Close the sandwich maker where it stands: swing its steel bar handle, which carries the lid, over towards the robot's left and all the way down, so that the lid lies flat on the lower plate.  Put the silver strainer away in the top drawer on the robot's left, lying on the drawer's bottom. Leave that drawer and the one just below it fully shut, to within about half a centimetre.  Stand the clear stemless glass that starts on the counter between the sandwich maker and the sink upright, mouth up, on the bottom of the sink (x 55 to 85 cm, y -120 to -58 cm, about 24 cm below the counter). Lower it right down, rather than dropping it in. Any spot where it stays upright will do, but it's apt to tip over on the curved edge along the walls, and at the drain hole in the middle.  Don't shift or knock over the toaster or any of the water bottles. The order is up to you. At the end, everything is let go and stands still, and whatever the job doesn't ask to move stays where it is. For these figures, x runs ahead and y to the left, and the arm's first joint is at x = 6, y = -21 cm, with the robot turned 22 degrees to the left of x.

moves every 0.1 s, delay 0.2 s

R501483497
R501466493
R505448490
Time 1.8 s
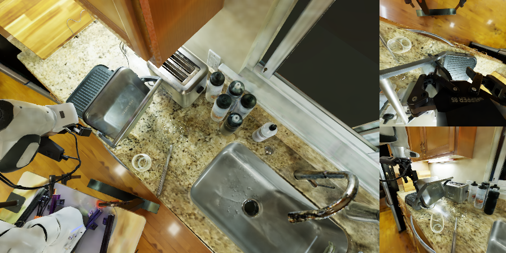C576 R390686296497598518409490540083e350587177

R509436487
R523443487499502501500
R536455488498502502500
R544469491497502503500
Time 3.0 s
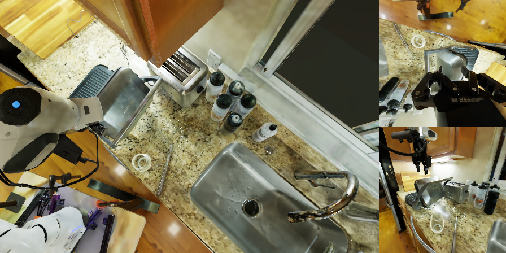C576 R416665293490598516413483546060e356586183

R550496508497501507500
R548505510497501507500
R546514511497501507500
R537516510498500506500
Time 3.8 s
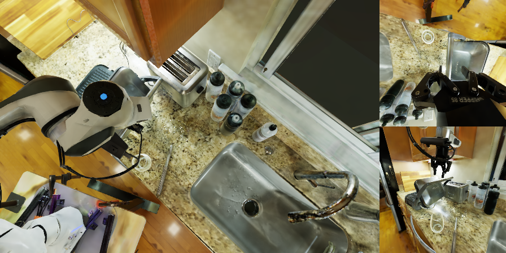C576 R440671295481597512417478551060e367586204

R501512506
R499512505
R498512505
R497512505
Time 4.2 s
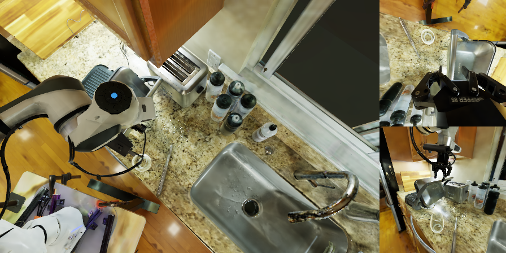C576 R440677296479597510417477551060e369587208

R497511505
R497510505
R497509505
R497510505
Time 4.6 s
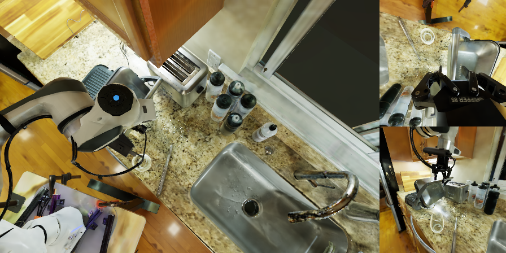C576 R440680297479597510417477551060e369587208

R497510505
R497507505
R498504505
R498502505
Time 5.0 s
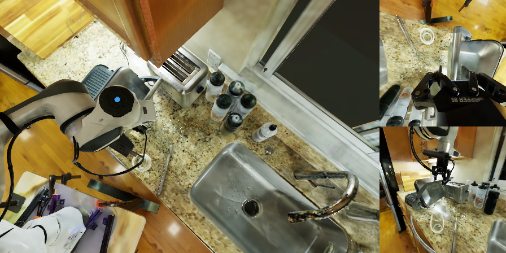C576 R440683297479597510417477551060e369587209

R499501505
R499500505
R499501504
R499501503
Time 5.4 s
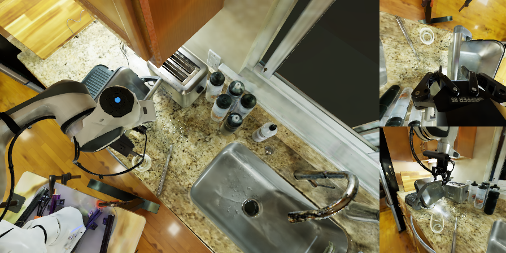C576 R439683297479597510417477551060e370587209

R499501502
hold
hold
hold
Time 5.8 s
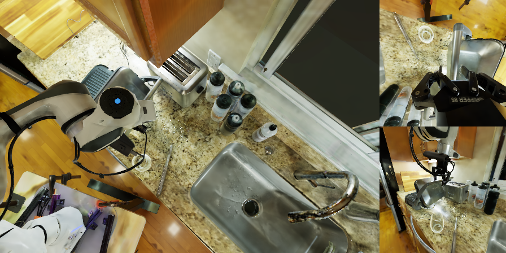C576 R439684298479597512417476550060e369587209

hold
R500499499500500500460
R500499499500500500460
R500499499500500500460
R500499499500500500460
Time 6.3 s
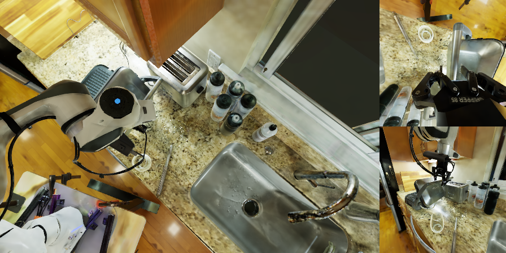C576 R439684298479597512417476550053e369587209

R500499499500500500460
R500499499500500500470
R500499499500500500479
R501499498500501500479
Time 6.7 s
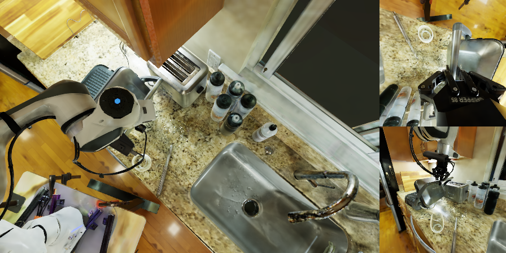C576 R439684298479597512417476550021e369587209

R501499498500501500479
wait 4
R491491504499500499490
R481482510
R471475517498500498490
R461468523498500497490
R451464529498500497490
R444463533499500498490
R442466534499500498490
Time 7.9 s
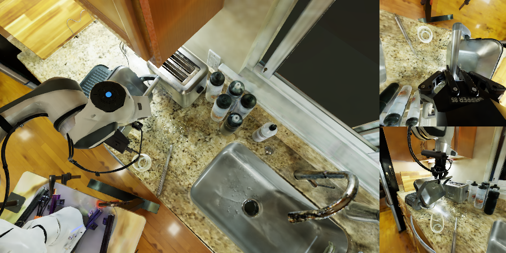C576 R436681300482598510416479550021e368586208

R442472534498500498490
R444478532497500498490
R446482531497500499490
R445487531496500499490
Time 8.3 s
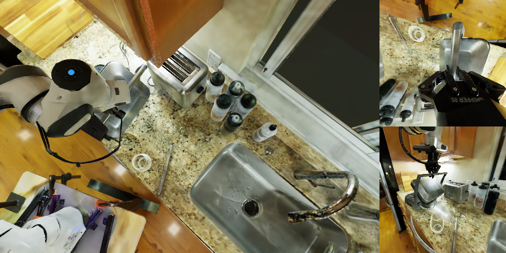C576 R424672308486598511415482550021e364586204

R445491531496500499490
R447493530495500498490
R448498529495500498490
R449502528495500498490
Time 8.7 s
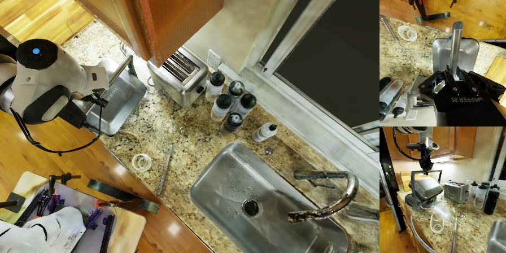C576 R410669316488599510415484551021e362585204

R452504527495500498490
R453508527495500498490
R453511527495500497490
R454513527495500497490
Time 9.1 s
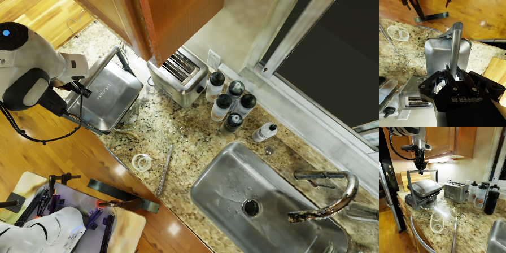C576 R397668324490599508415487551020e361585206

R455517527495500497490
R456520526495500497490
R458522525495500497490
R460525524495500496490
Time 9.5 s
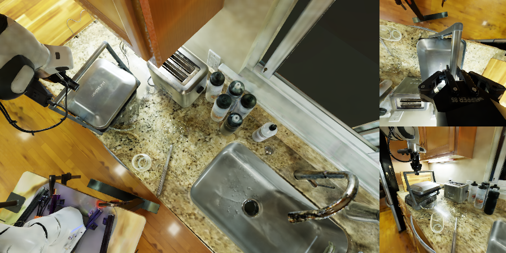C576 R385672331492599507415490551020e360586211

R462527523494500496490
R464528522494500496490
R466531521495500496490
R467534521495500496490
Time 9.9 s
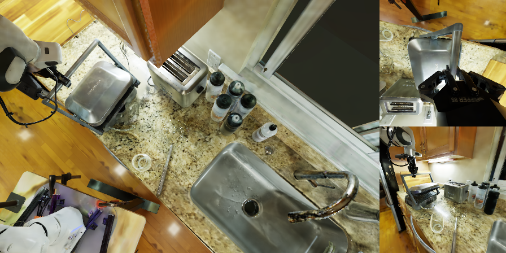C576 R373678338495600505414493551020e359588217

R469535520495500496490
R471537518495500496490
R473539517495500495490
R478534514496500496490
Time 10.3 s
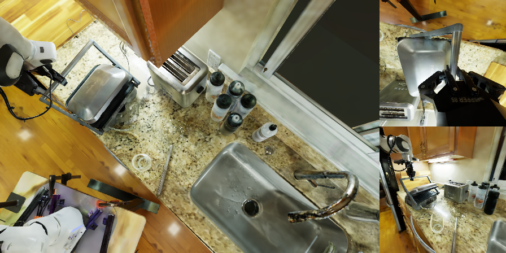C576 R363688343497600503414496551020e358590225

R483530512496500496490
R487526509496500496490
R489523508496500496490
R491522507497500496490
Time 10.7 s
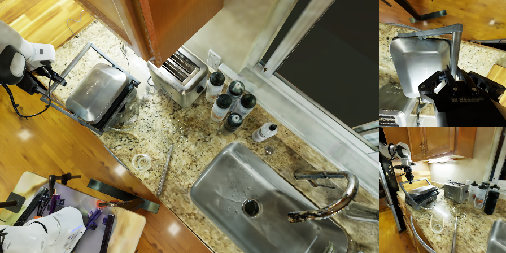C576 R357697347499600501414499551020e357593232

R493517506497500497490
R494516505497500497490
R495514504497500497490
R496513504497500497490
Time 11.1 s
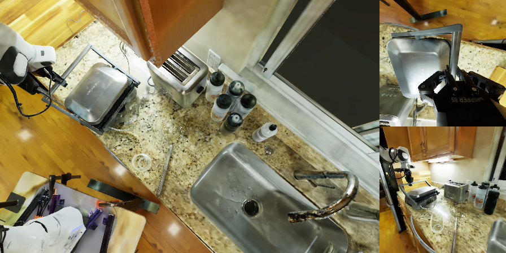C576 R354703349501600500414501551020e356595236

R497511504498500497490
R497511503498500497490
R497510503498500497490
R497511503498500497490
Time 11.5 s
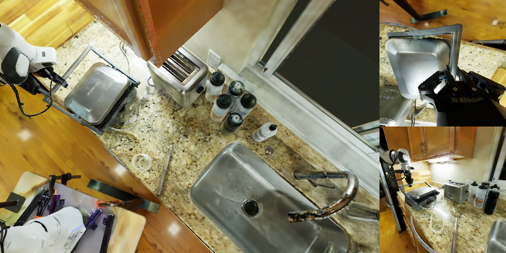C576 R353706350501600499414502551020e356596238

R497511503498500497490
R498508503498500497490
R499506502498500497490
R499505502498500497490
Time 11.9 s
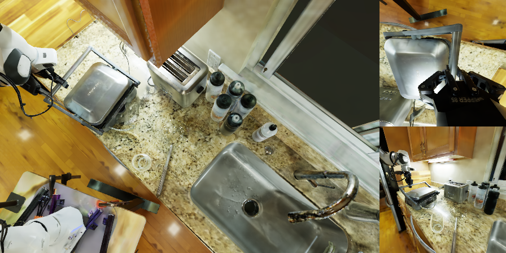C576 R352709350502600499414502551020e356597239

R499505502498500497490
R499505502498500497490
R499505502498500497490
R499505502498500497490
R499504502498500498490
R499504502
R499504502
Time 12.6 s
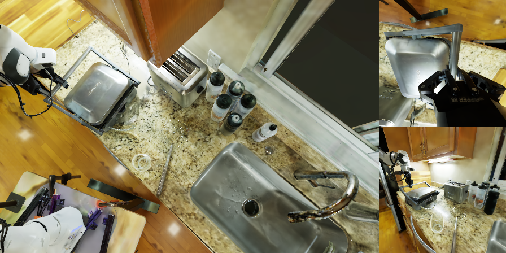C576 R352709350504600498414504551020e355597240

R499504502
R499504502
R499504503
R499504503
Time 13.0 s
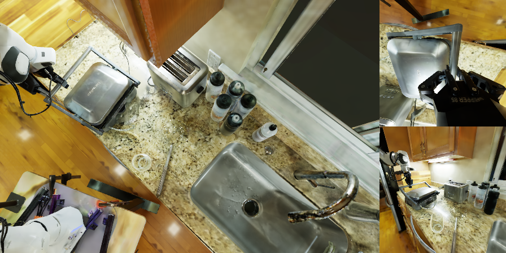C576 R352709350505600497414506551020e355598240

R499502501500500500525
R500500500500500500525
R500500500500500500525
R500499499501500501518
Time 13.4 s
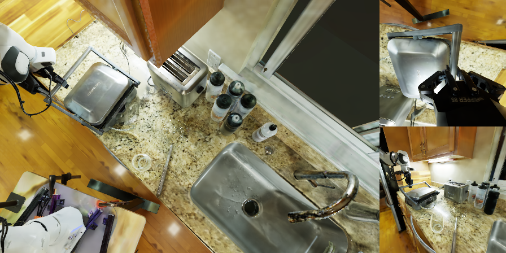C576 R352709350505600496414506551024e355598241

R500479499501500501509
R500461499
R494448495502500499500
R487441489502499497500
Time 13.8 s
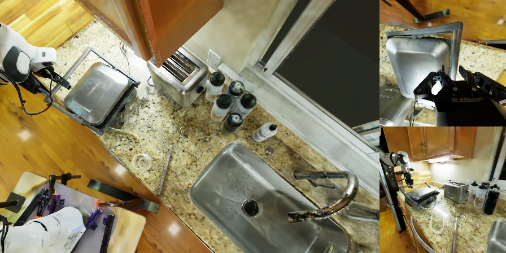C576 R352709351505600496414507551046e355598241

R474452480503498493500
R464466473504497490500
R459480469505496489500
R457490464505496489500
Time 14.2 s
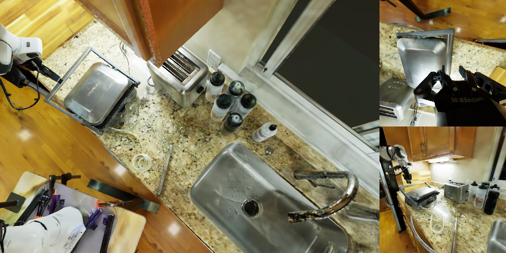C576 R348696351510599498414510550046e353596237

R459495462505496488500
R462495464505496488500
R462496465506495488500
R462497466506495488500
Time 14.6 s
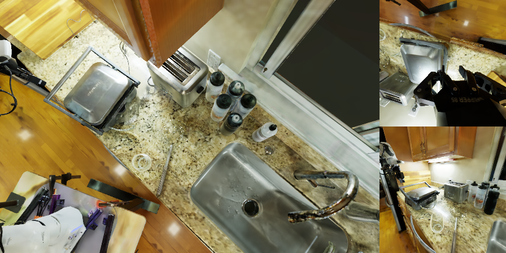C576 R334694345524597503414520547046e349594232

R464498466505495488500
R464503468504493488500
R465508472503491488500
R466512475502490488500
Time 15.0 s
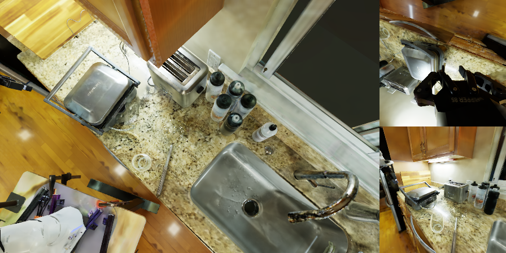C576 R321695339537592511415529543046e344593230

R468520482501488488500
R469526487500487488500
R473533494498486489500
R475537499497485490500
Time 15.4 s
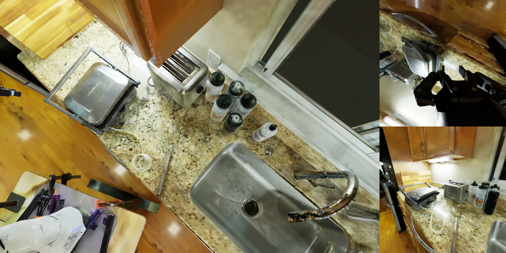C576 R309698335548586519415539535046e340594230

R478538505496484491500
R480539509495484492500
R481541512494483494485
R482542515493482495485
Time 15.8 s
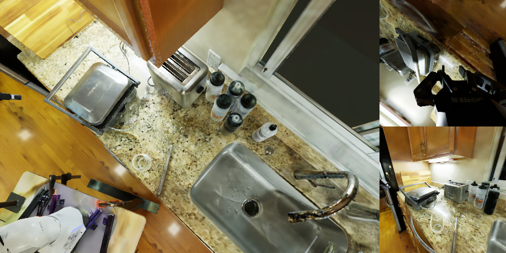C576 R302710335554580526416550522046e334599236

R483542516492481495488
R484542517492481495500
R483542517492480495500
R483541517492480496500
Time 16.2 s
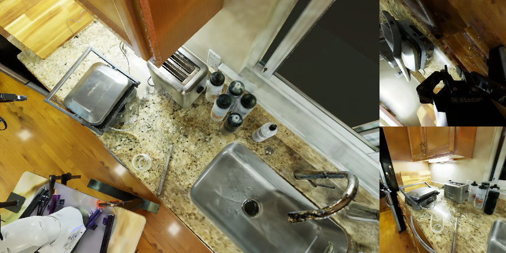C576 R298723339556577531418557507031e329606244

R483541518491480495500
R484542518491480495500
R484541518491481495500
R483542518492481495500
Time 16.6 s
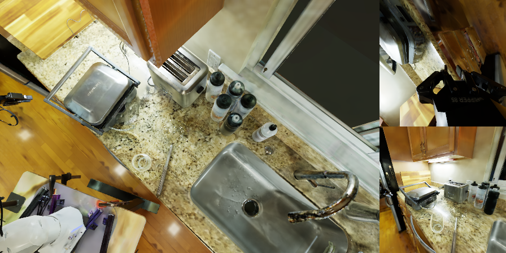C576 R293736344555575537422562490031e325614251

R483542519492480495500
R483541519492480495500
R484538518492481495500
R484536517492483495500
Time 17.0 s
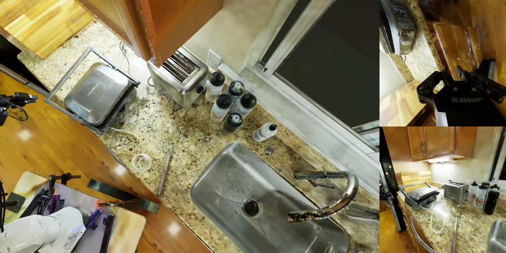C576 R290749349553574542429565473031e321624257

R485530515493485496500
R486526513494486497500
R487522512495487498500
R489518511495488498500
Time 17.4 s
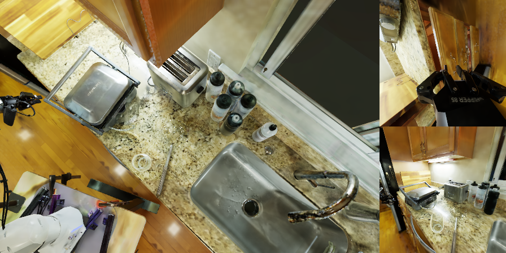C576 R286760353551573546438568460031e318633261

R491512508495491499500
R492510507495492499500
R492508506496492499500
R493507505496492499500
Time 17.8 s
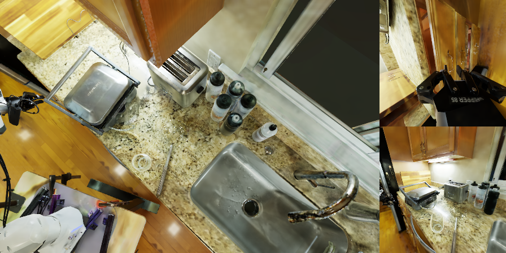C576 R284766356549573548443568454031e317639263

R493507504496493499500
R494507503496493500500
R493506504496493500500
R494506504496493500500
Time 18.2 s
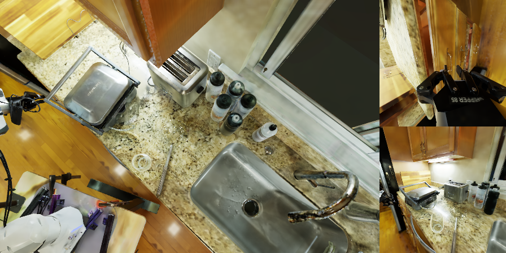C576 R283769357548573549447569451031e316643263

R495504503496494500500
R495501502497495500500
R496499501497496500500
R496498500497496501500
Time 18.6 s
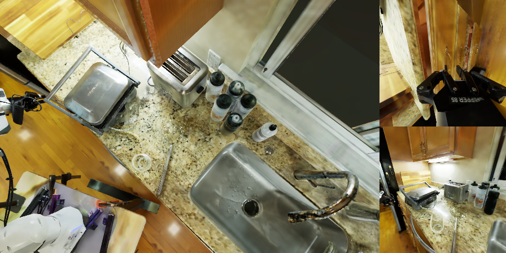C576 R282772358547573550449569448031e316645264

R497497499497497501500
R497497499497497501500
R498496499498498501500
R499496498
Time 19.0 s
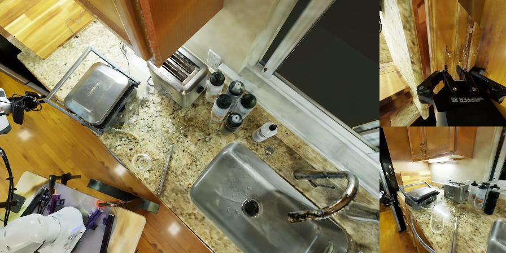C576 R282772359547573550450568447031e315646264

R500496497
R501496496
R501497496
R502497496
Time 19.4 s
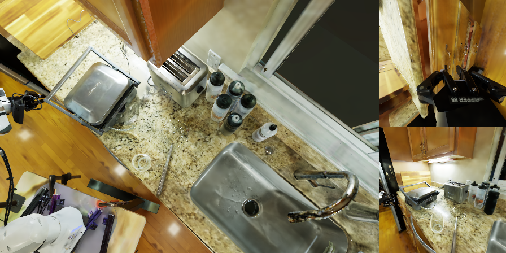C576 R281772360545574550451568445031e316645264

R502499496
R503500496
R502500497
R501500498
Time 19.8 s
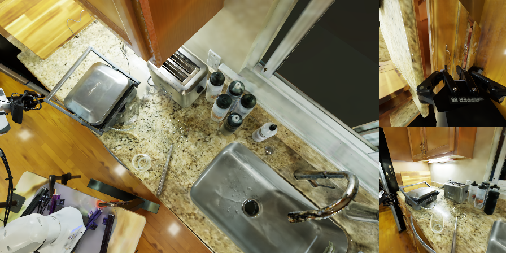C576 R281771359545574550450567445031e316645264

hold
hold
hold
hold
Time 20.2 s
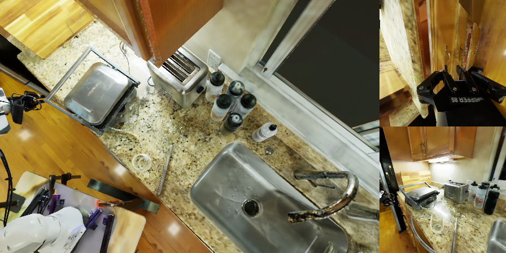C576 R282771358545574549451567445031e316644264

R504507505
R508514509
R510519512
R511524514
R509526515
R506526517
R503523516
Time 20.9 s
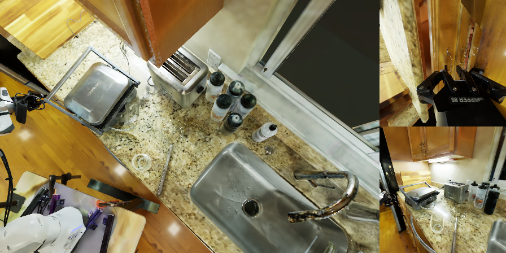C576 R285773360546574549451567445031e316645264

R502521516
R501519516
R501518515
R502517515
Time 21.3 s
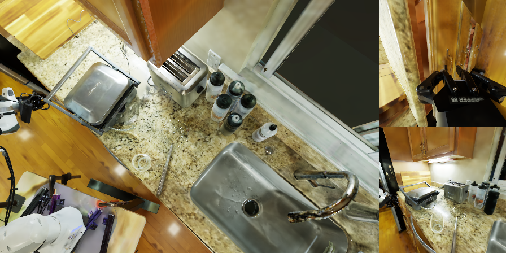C576 R287778362546574549450567445031e316649265

R502518515
R502518515
R501516514
R500514512
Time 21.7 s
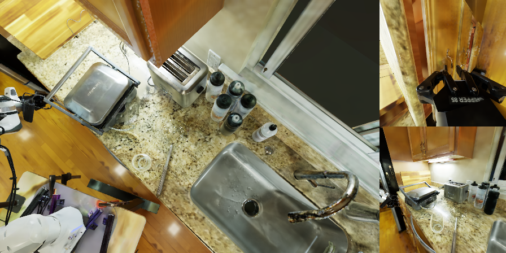C576 R289780363546574549450567446031e317651266

R499511511
R499510510
R499509510
R500509510
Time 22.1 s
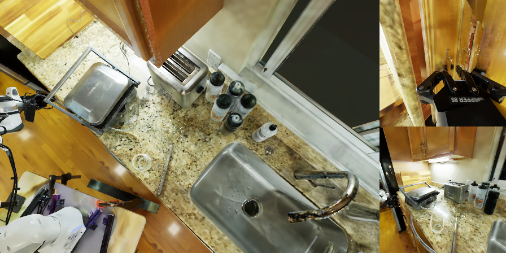C576 R289781364546574549449567446031e317653266

R500508510
R500506509
R501502508
R501499506
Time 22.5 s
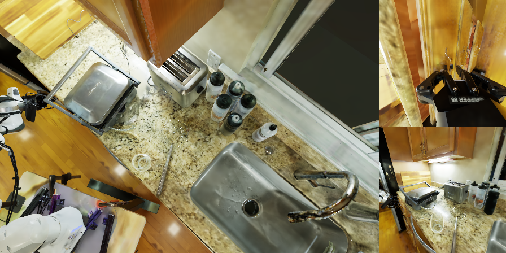C576 R288783365545574549450567445031e317655267

R502498505
R501497503
R501497502
R500497500
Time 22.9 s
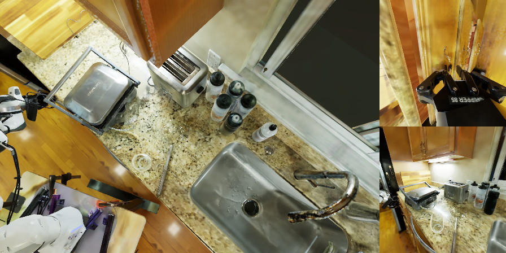C576 R289784366545575549450567445031e317656267

R499498499
R500498499
R500498498
R500499498
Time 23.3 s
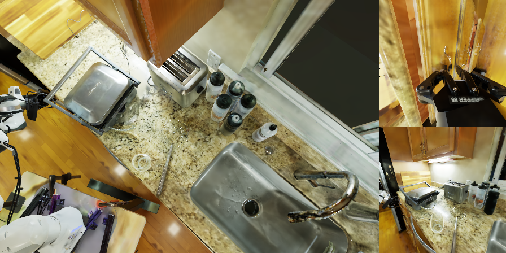C576 R289784367545574550450567445031e318656268

R500499498
R500499498
R500499498
R500499498
R500499498
R500499498500500499469
R500499498500500499469
R499499499500500500472
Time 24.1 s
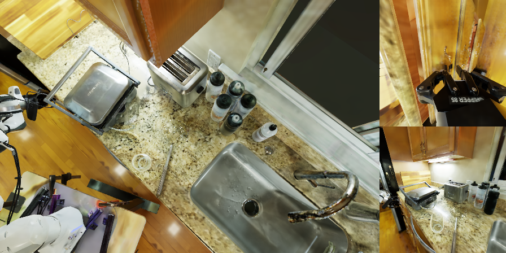C576 R289784367545574550450567445029e318656268

R498500498499499500481
R496502497499499501487
R496502497499499501487
R496502497499499501487
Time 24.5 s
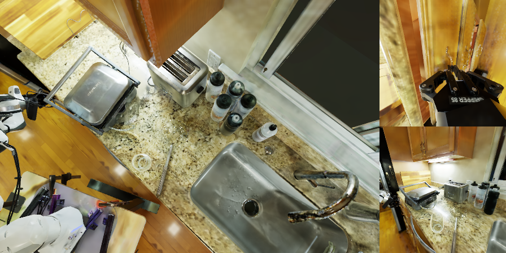C576 R290783367546573550451568446013e317656267

R496502497
R496502497
R496502497
R496502497
R486502486498499502490
R476502475497499502490
R471502468496499503490
R464502461496500503490
R461502457496501504490
R461501457496502504490
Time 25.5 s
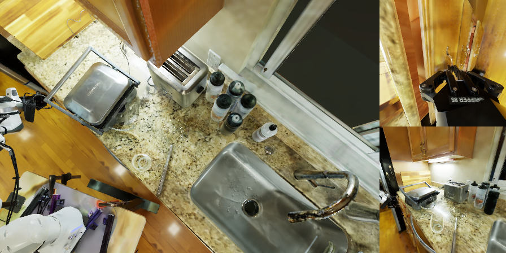C576 R286783363545574549452567444013e316655266

R461501457496502504490
R462501458496503504490
R464501461496503504490
R464500461497503504490
